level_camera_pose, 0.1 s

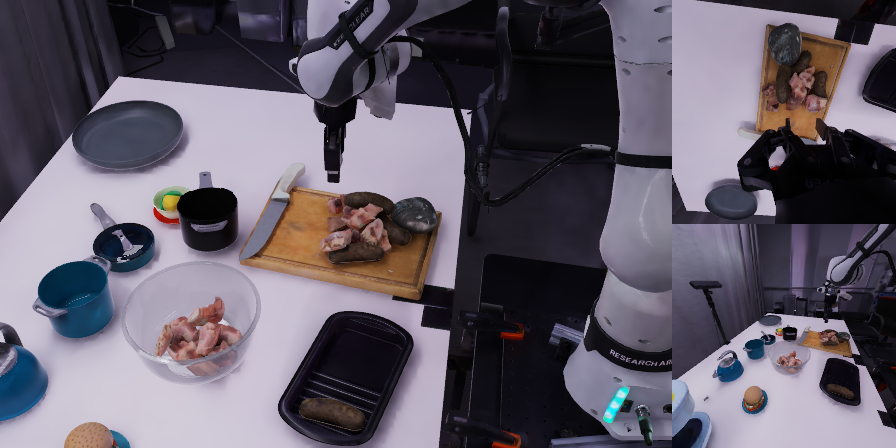R -4 796 1058, 0 100 0, -9 0 -100, 50. Camera 970, 0 66 75, 100 0 0
R499699514500600500491500400050

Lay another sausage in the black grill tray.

R501700516500600500491500400044
